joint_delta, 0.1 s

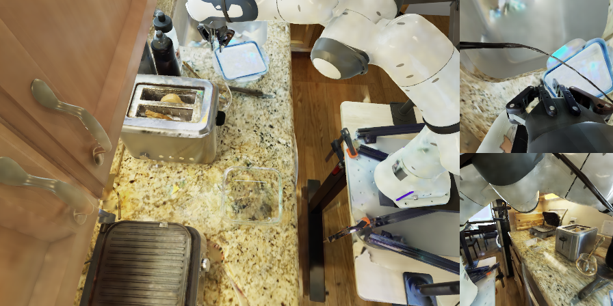R joints -19 57 -27 -64 26 115 -122, 617 -450 29, -1 0 -100, -97 26 1, 29. Camera 494 400 828, 4 -46 -89, -100 -9 0

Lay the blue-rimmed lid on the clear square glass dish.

R488522507523505506498501
